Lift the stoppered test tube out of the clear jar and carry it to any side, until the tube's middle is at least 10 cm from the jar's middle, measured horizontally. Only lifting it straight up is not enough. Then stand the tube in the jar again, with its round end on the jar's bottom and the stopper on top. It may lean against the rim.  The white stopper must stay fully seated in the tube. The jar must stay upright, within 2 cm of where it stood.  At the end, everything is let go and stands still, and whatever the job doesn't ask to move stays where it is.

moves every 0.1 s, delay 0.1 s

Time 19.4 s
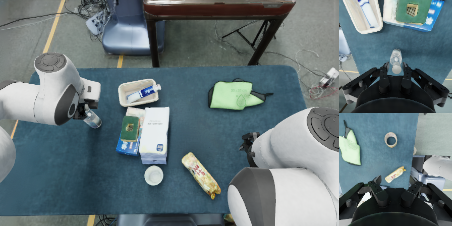C567 R554644270500600498505498400085e558558153 L413677327483598504502505400043e428558221

hold
hold
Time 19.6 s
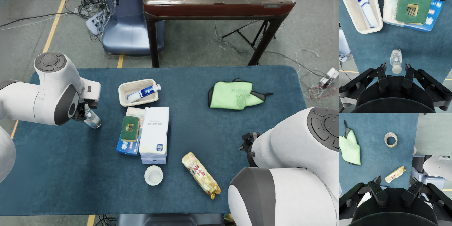C567 R554644270500600498505498400085e558558153 L413677327483598504502505400056e428558221

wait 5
L502493499500500500511
L504485498500500500511
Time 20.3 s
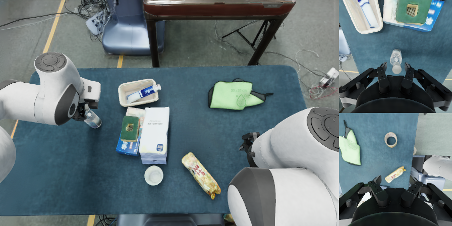C567 R554644270500600498505498400085e558558153 L413677327483598504502505400056e428558221

L507473498500500500526
L510462497500500500516
